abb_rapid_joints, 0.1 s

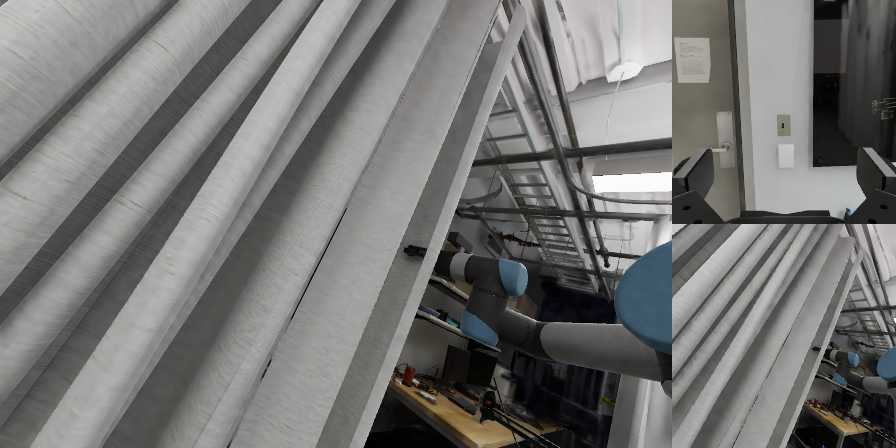R joints -233 -76 83 -187 -52 0, 645 -374 654, 97 -25 0, -25 -97 0, 85. Camera 305 380 486, 66 -73 20, -73 -55 41
MoveAbsJ [-232.9,-75.8,83.2,-187.4,-51.7,0.2], vmax, fine, tool0;
g_MoveTo 84.9;

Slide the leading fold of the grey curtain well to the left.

MoveAbsJ [-230.8,-77.9,85.5,-188.0,-53.3,0.2], vmax, fine, tool0;
